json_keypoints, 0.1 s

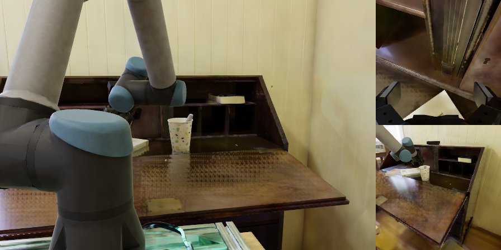R 693 -2 69, 58 28 -77, 42 -91 -2, 85. Camera -480 -62 280, 97 -17 -18, -18 -98 0
{"arm": {"points": [624.1, -35.7, 160.7, 671.3, 45.5, 69.5, 715.5, -49.5, 67.9]}}

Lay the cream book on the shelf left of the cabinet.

{"arm": {"points": [623.9, -30.8, 157.9, 672.0, 49.2, 66.1, 715.4, -46.0, 65.6]}}
